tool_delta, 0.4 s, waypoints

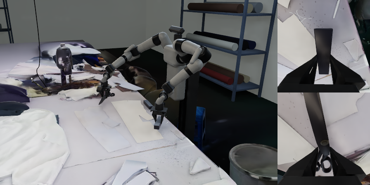R -283 755 1968, -3 100 0, -95 -2 30, 34. L 132 754 1510, 0 100 1, 96 0 -28, 35. Camera 822, 0 34 94, 100 0 0

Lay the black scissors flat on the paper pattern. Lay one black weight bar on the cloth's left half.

R606475500498503447466 L498444502500499554465
